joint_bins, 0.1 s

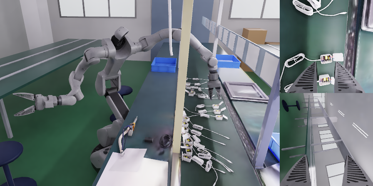R joints -103 -8 34 -135 -34 -70 -34, 46 -789 266, 0 -98 18, -13 18 98, 119. L joints -75 28 -157 -72 80 -6 36, 515 607 88, 13 15 -98, 68 71 20, 57. Base. Head 32 44. Camera 1407 -886 822, -73 56 -39, 61 79 0

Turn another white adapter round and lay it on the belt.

128 128 128 128 128 128 128 253 129 128 128 129 127 127 129 123 128 128 128 128 128
